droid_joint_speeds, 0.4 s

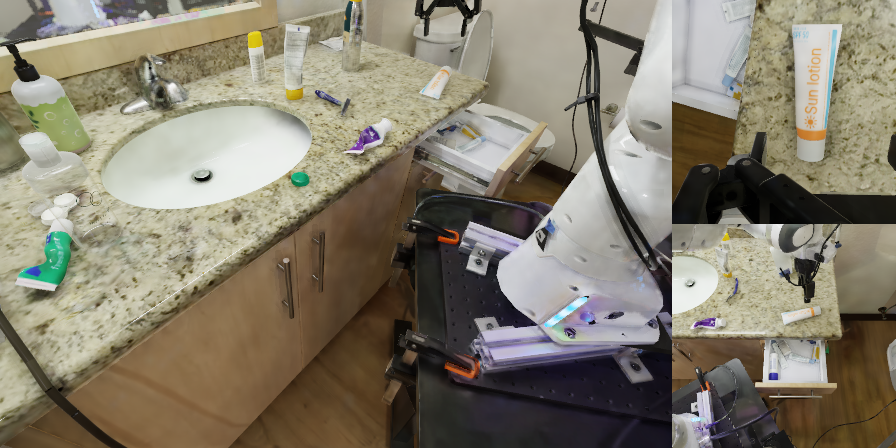R joints -42 26 -33 -101 6 116 32, 596 172 123, -7 -16 -99, 34 93 -17, 84. Camera -341 296 368, 69 8 -72, 17 -98 5

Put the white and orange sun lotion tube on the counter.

[0.02, 0.01, -0.03, 0.01, 0.01, -0.01, 0.00, 0.00]
